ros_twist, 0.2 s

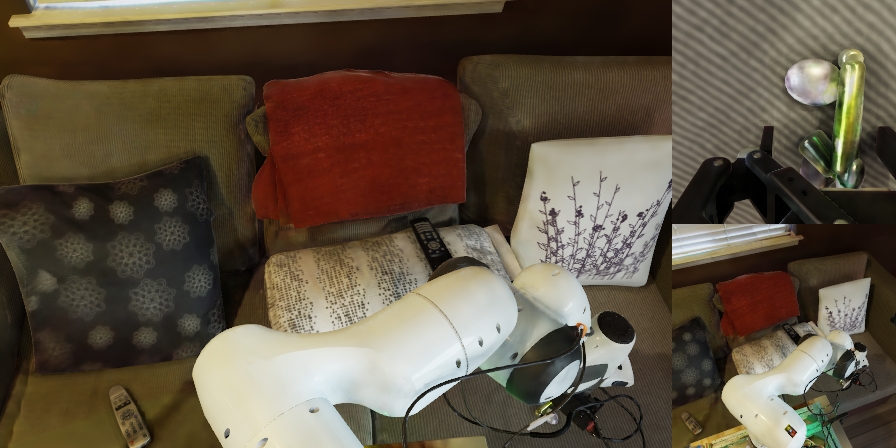R 268 -575 12, 0 1 -100, 83 56 1, 75. Camera -208 -32 1260, 64 -6 -77, -9 -100 0

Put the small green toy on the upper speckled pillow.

twist: {linear: {x: -0.003, y: 0.000, z: -0.001}, angular: {x: 0.00, y: 0.00, z: 0.00}}
gripper: {position: 0.034}
